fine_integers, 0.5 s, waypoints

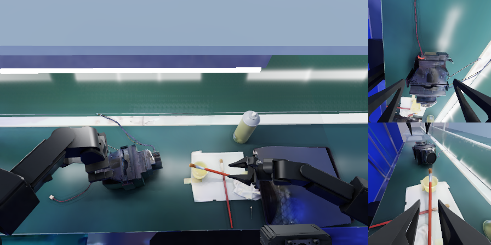R 323 -27 100, 18 88 -44, 98 -20 0, 36. L 347 406 151, -1 3 -100, 96 26 0, 99. Camera 95 177 896, 47 -5 -88, -4 -100 4
32296,-2653,9984,-17193,-14022,-10715,3608,34666,40575,15122,-18900,-24735,-267,9892

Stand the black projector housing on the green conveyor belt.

32476,-2724,8240,-17309,-14021,-10688,3700,34784,40614,15114,-18862,-24688,-271,9891
